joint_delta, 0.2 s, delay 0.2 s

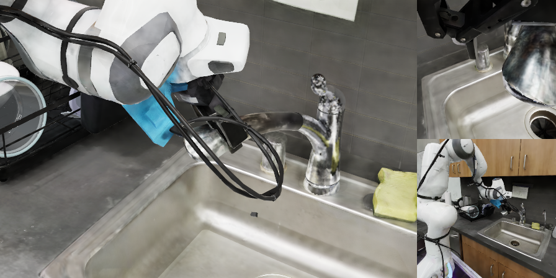R joints 9 13 -12 -128 1 168 23, 653 -31 175, 44 -4 -90, -40 -90 -15, 88. Camera -39 -451 698, 70 45 -55, 54 -84 0

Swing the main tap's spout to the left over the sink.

R551546494588524445673499
